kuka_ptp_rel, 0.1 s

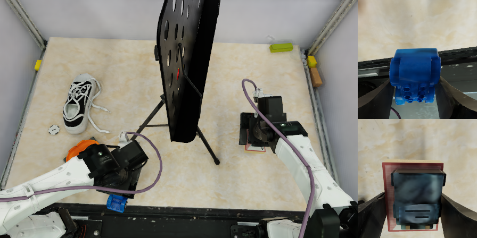R joints 7 80 55 -40 6 7, 298 -280 92, 44 -4 -90, -4 -100 2, 66. L joints -52 77 56 -66 -5 -42, 117 141 91, 9 1 -100, -17 -99 -2, 54. Camera -7 -29 884, 42 0 -91, 3 -100 1

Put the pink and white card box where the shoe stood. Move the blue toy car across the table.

R: PTP_REL {A1 -1.52, A2 2.93, A3 2.39, A4 0.32, A5 -0.87, A6 -1.39}
R: GRIP(24.7)
L: PTP_REL {A1 -1.55, A2 3.02, A3 2.30, A4 0.42, A5 -0.30, A6 -1.99}
L: GRIP(13.0)
